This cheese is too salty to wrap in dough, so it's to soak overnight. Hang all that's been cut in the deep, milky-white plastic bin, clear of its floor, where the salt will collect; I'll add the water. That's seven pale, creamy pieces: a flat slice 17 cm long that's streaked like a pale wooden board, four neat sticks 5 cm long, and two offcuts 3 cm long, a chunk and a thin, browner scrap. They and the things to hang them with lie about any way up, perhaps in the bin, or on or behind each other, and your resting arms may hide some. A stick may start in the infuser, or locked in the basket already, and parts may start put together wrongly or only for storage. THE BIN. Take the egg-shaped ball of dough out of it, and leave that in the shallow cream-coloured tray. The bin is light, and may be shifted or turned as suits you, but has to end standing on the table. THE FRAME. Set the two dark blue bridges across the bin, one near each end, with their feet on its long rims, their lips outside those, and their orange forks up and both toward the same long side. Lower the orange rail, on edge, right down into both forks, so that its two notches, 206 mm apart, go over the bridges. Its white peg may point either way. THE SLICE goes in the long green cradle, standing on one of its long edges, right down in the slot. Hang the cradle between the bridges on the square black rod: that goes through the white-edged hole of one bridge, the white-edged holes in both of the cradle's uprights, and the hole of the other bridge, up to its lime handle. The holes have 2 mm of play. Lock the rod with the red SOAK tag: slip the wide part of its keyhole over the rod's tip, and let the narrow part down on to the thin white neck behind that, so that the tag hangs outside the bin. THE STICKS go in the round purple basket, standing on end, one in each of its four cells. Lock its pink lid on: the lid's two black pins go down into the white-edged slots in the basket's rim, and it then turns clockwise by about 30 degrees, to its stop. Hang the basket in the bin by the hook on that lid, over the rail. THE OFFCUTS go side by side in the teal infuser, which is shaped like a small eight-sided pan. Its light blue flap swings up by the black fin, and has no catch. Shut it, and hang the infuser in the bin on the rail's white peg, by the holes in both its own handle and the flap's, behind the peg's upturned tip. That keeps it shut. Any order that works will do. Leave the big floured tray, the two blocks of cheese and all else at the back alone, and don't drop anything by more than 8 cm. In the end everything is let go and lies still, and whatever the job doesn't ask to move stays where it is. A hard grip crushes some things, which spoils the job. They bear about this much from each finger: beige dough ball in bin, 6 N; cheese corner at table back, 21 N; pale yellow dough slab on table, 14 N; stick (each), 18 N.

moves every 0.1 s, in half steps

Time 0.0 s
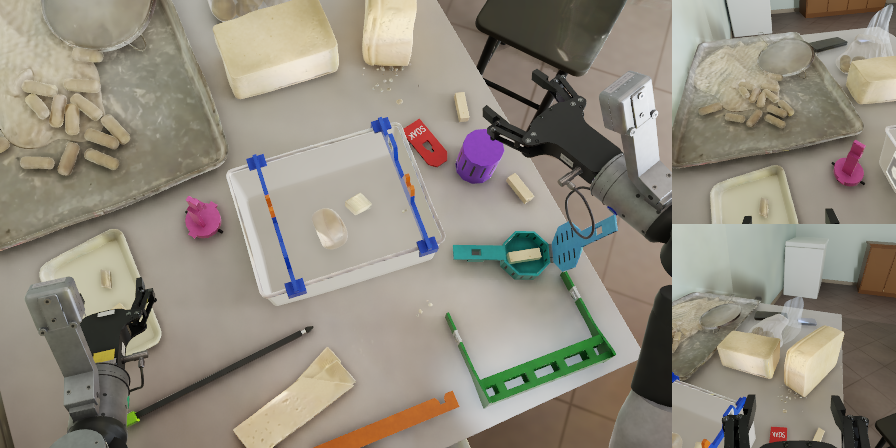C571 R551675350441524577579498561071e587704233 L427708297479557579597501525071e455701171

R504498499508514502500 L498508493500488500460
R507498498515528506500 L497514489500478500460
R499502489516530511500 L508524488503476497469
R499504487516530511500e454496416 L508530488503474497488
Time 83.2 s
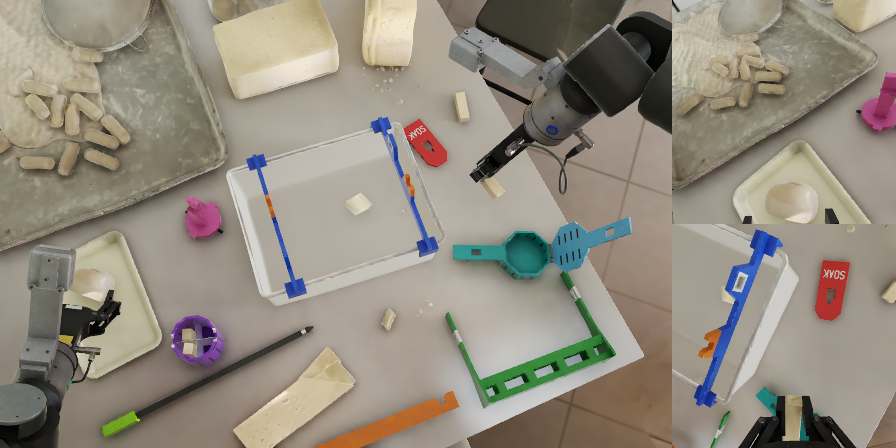C571 R547709338470596499572523566015e619621284 L411724300488572568597522494070e456703187

R440456470516492517500
R442464469513494518500
R439470468513492518500
R437478467515492519500
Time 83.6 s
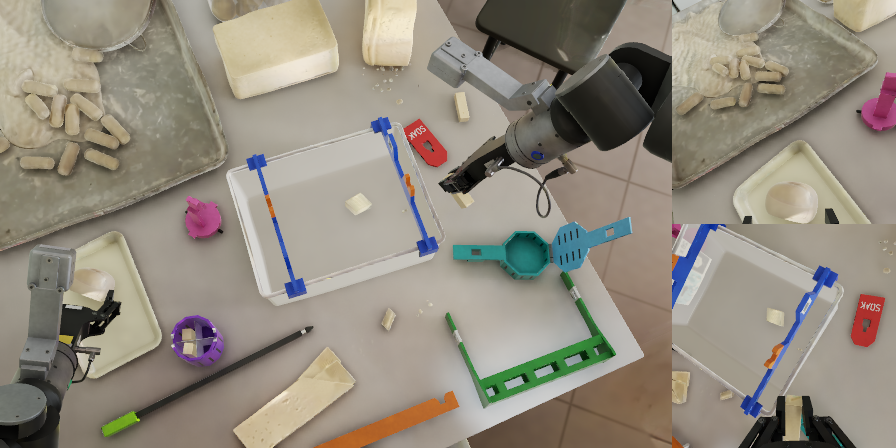C571 R536703333460592506566524571015e623621281 L411724300488572568597522494070e456703187

R435484467515492519500
R435490465513492518500
R436496463513492518500
R438500461513492518500
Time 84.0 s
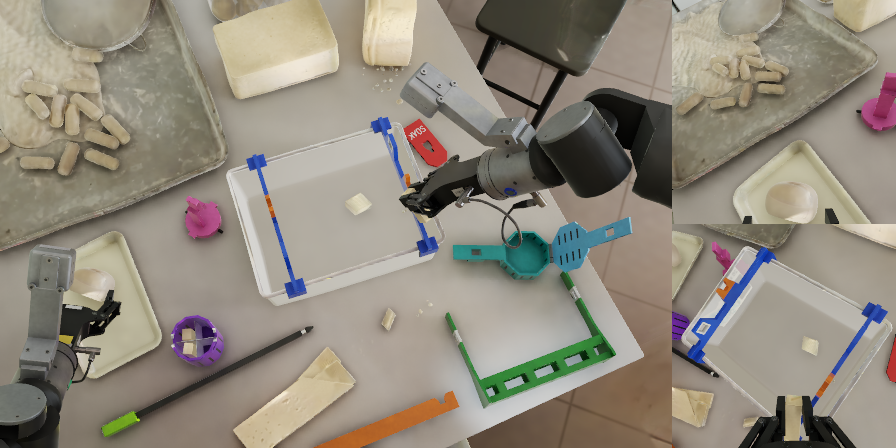C571 R523700326448584513559524577015e624622279 L411724300488572568597522494070e456703187

R438502461513492518500
R436502461514492517500
R438502461514492517500
R435500458513490518500
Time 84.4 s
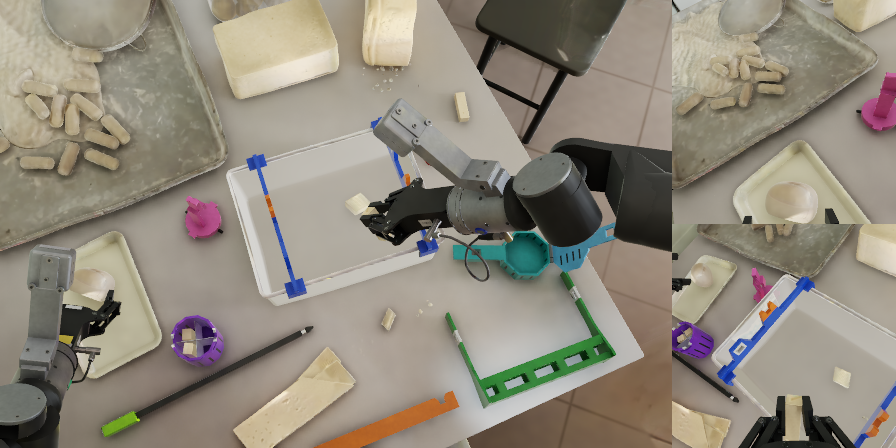C571 R508700319435573520551522583015e623624281 L411724300488572568597522494070e456703187

R437502459513492518500
R437504459512492516500
R438506457512490516500
R435506458514490517500
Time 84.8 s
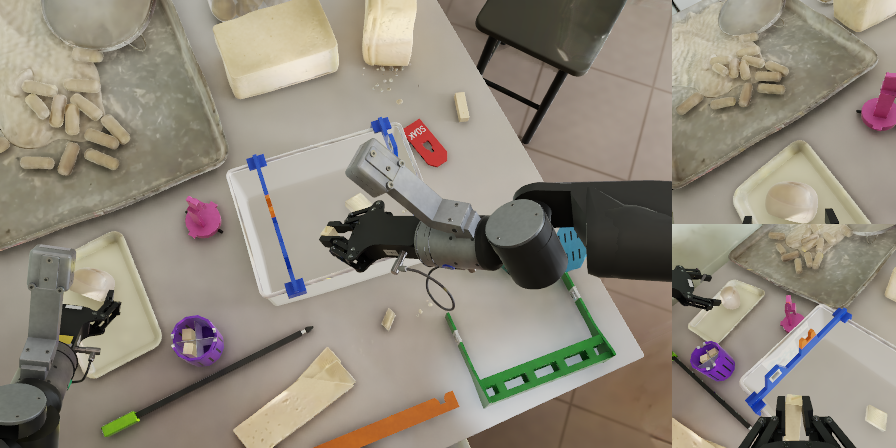C571 R495699312425562524543519588014e618626285 L411724300488572568597522494070e456703187

R438506457512492516500
R436510456511492518500
R435510458513490518500
R438514457512490516500
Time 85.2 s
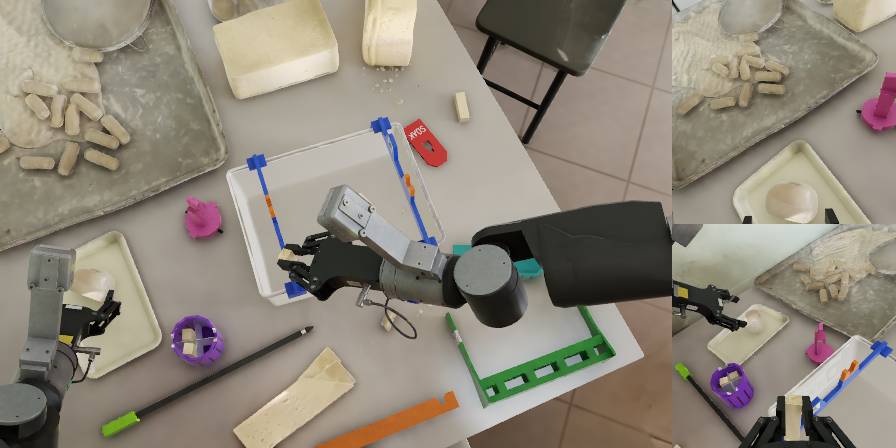C571 R482699305416548525536515592014e609631292 L411724300488572568597522494070e456703187

R439518459512492516500
R436522461514492517500
R436524461512492516500
R439530459512492516500
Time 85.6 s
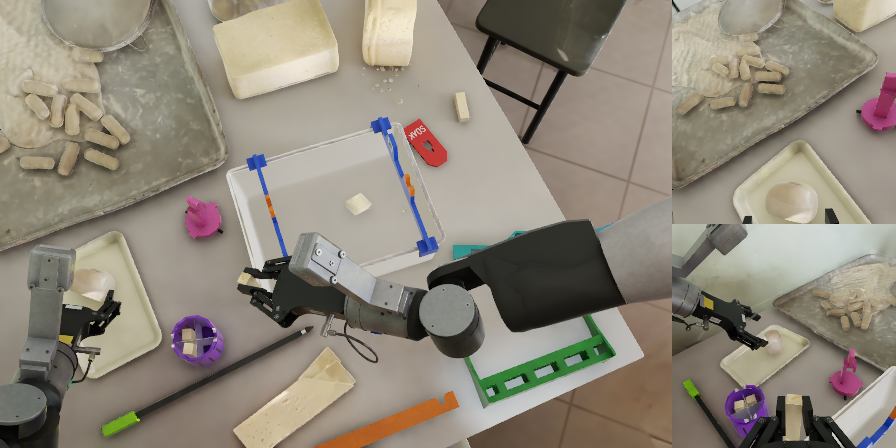C571 R469702298410535525530509595014e596638297 L411724300488572568597522494070e456703187

R440534462512492516500
R446536464509492513500
R465526477506494508500
R471520483506496508500e473536499
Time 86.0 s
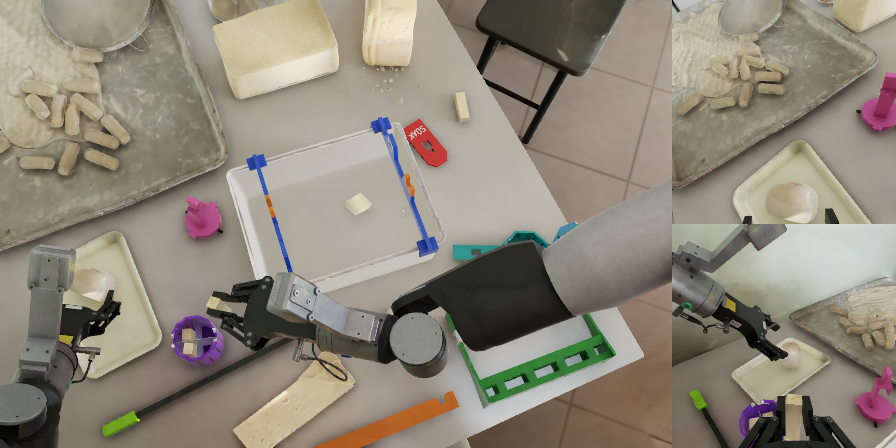C571 R460707292406525523524504597014e585647299 L411724300488572568597522494070e456703187

R473518486506498508500e474538497
R474520482504498507500
R479514488505498506500
R482512491503498505500
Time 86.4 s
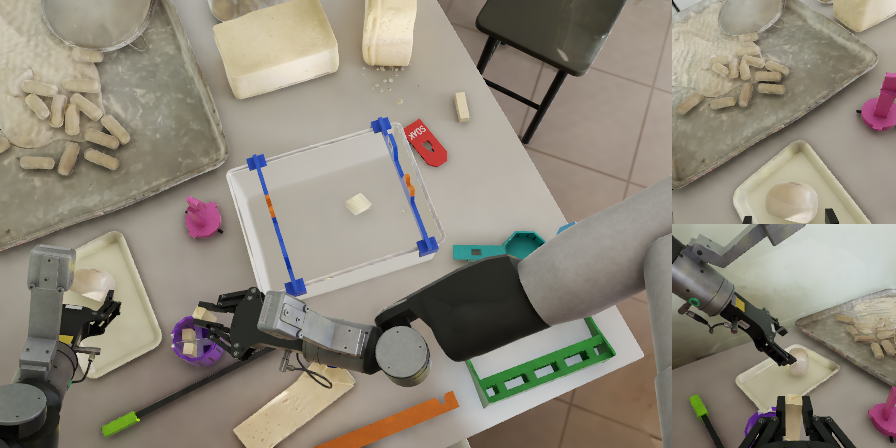C571 R455710290405520522523502597014e581652298 L411724300488572568597522494070e456703187

R486508492503498505500
R488508492
R489508495503498503500
R489506495
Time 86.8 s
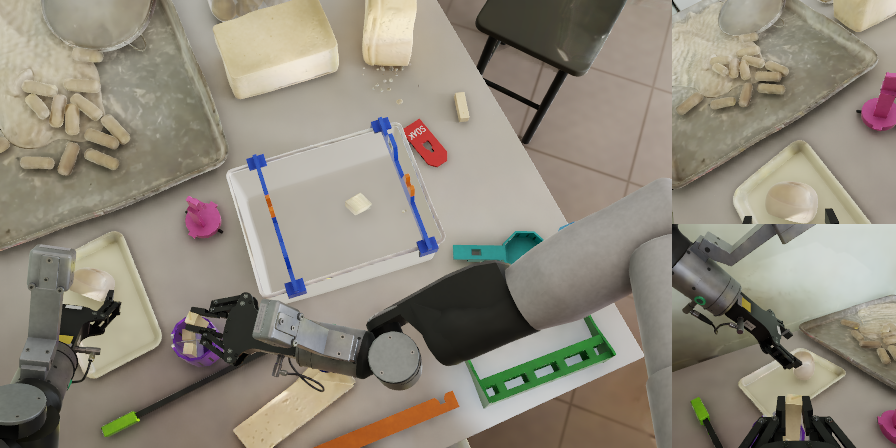C571 R453712288404517521522501598014e578655298 L411724300488572568597522494070e456703187

R489508495503498503500
R491504495
R496504499
hold
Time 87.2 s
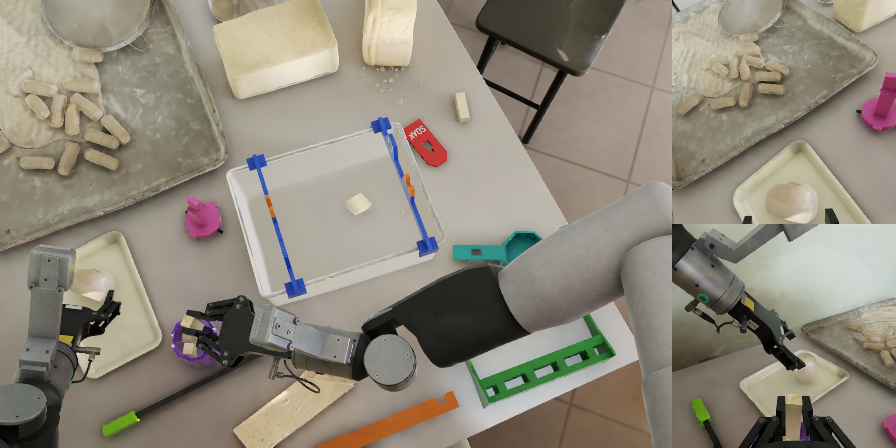C571 R451712288403516521521500598014e576656297 L411724300488572568597522494070e456703187

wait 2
R500512500
R502526501
R502524501
R504522501
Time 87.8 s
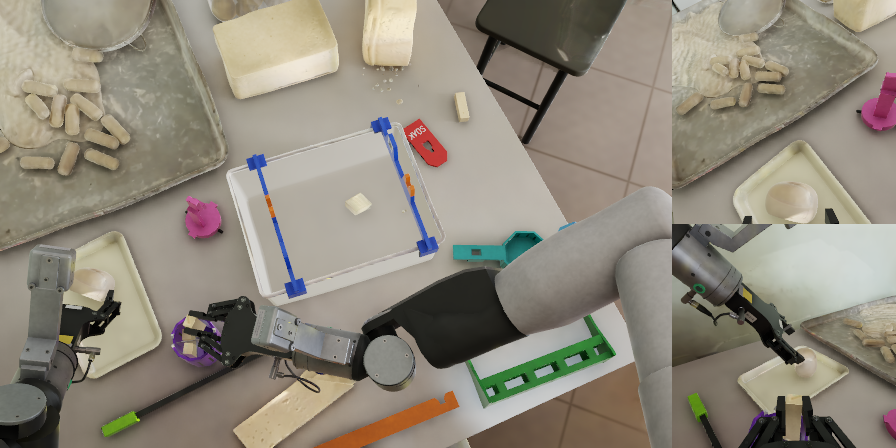C571 R452715288403516521521500598014e576658297 L411724300488572568597522494070e456703187

R504520501
R506524502
R504516499
R502512499
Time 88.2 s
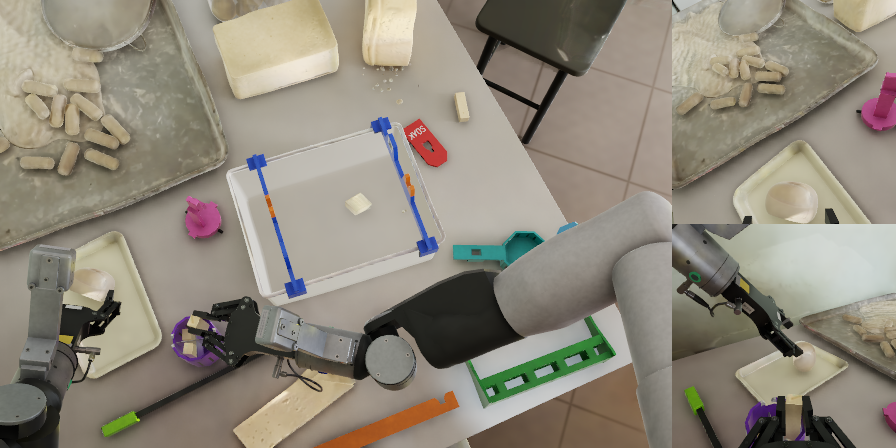C571 R452719289403516521521500598014e575660296 L411724300488572568597522494070e456703187

R501514498
R501516498
R503518497
R503516497
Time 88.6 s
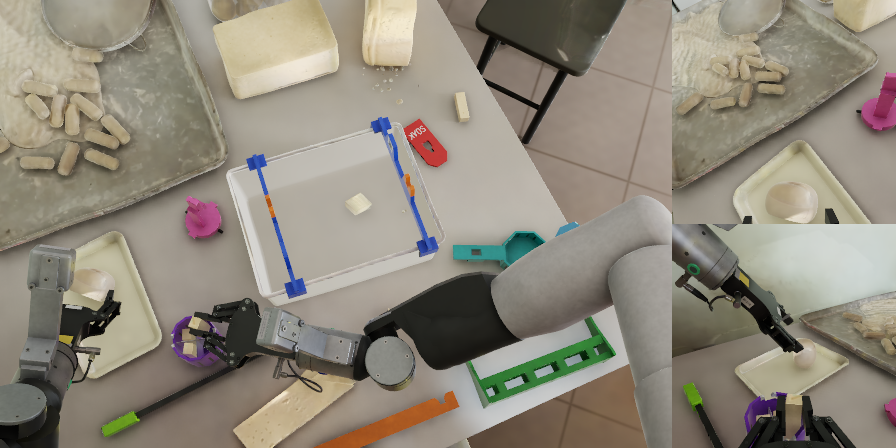C571 R452721289403515521521500598014e575661295 L411724300488572568597522494070e456703187

R502512499
R501504498
hold
hold
